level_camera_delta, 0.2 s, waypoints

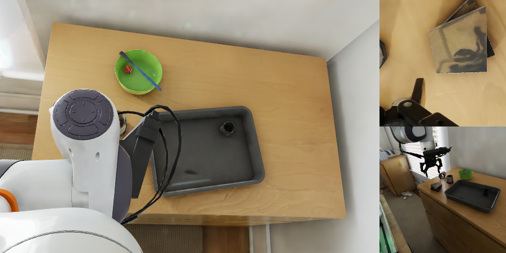R -29 746 143, 2 100 0, -26 0 -97, 88. Camera 850, 22 93 31, 97 -23 0

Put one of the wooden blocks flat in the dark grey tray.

R503507502500496501500
